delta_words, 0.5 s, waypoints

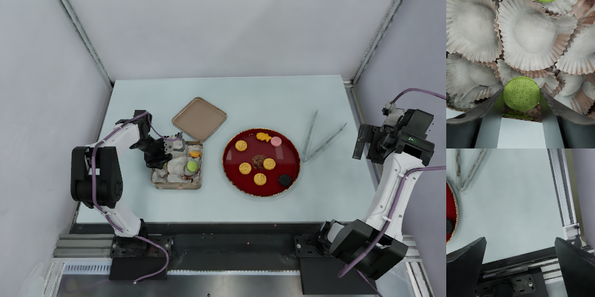R 427 738 397, 15 82 55, 96 0 -27, 85. L -267 913 485, 37 92 7, 16 1 -99, 42. Camera 967, -3 86 51, 100 3 0

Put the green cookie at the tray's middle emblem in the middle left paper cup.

R right 0 tipaway 0 L right 1 up 3 near 2 tipnear 1 cw 1 tipright 1 close 11
